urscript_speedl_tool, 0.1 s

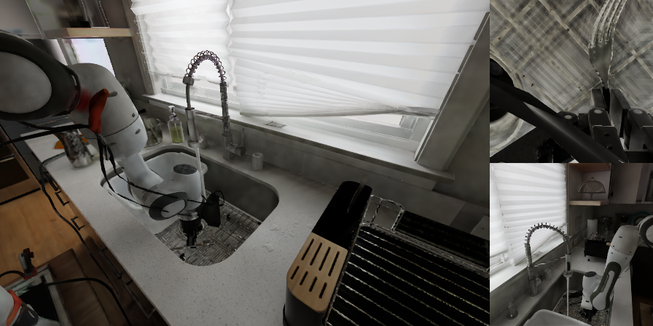R -210 669 505, -8 100 0, 14 1 -99, 7. Camera 479, -1 52 85, 100 2 0

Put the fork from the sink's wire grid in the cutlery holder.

speedl(in_tool([-0.001, 0.004, 0.020, 0.00, 0.00, 0.00]), a=5)
rq_move(195)
